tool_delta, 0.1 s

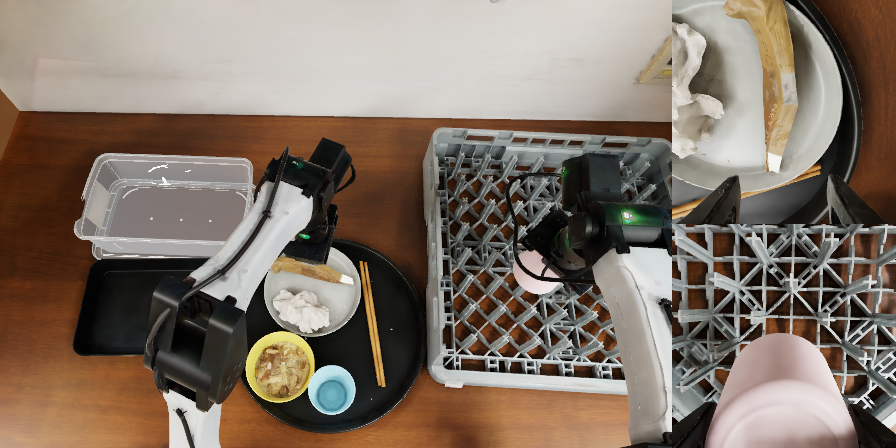R 342 696 288, 21 94 26, 66 6 -75, 62. L -34 792 342, 4 100 3, 24 -4 97, 44. Camera 913, 0 90 44, 100 0 0

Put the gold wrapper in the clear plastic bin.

R500504512495503498488 L498494520506503500499
